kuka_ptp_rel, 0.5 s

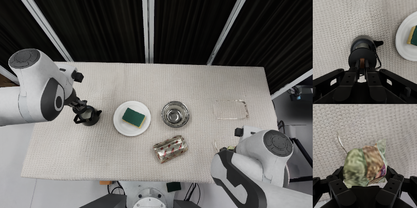R joints -51 -12 46 -167 7 158 -49, 333 -322 82, -2 -10 -100, -15 -98 10, 75. L joints 4 0 6 -141 0 141 -26, 465 338 156, 0 0 -100, -15 -99 0, 8. Camera 238 19 849, 36 0 -93, 9 -100 3

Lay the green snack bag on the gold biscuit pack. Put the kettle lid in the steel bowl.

R: PTP_REL {A1 -0.05, A2 -0.08, A3 0.16, A4 0.00, A5 0.20, A6 -0.04, A7 -0.06}
R: GRIP(75.0)
L: PTP_REL {A1 -0.47, A2 -0.04, A3 0.39, A4 -0.09, A5 -0.02, A6 0.08, A7 -0.04}
L: GRIP(0.0)
